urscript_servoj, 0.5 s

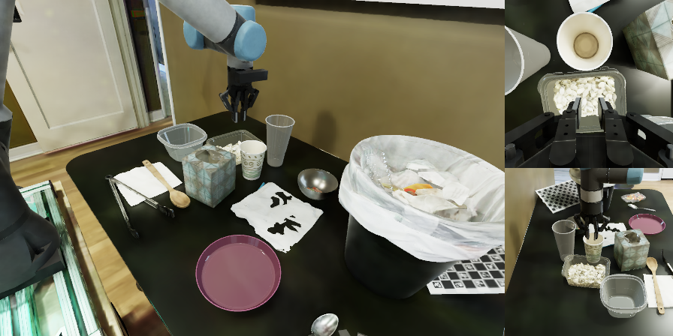R joints -181 -64 97 -123 -90 97, 616 123 193, 0 1 -100, -99 14 0, 21. Camera 133 -492 528, 55 61 -57, 76 -64 5
servoj([-3.1608, -1.1178, 1.6998, -2.1547, -1.5629, 1.6953])
rq_move(192)

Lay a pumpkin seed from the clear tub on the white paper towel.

servoj([-3.0901, -0.9641, 1.6452, -2.2519, -1.5622, 1.7653])
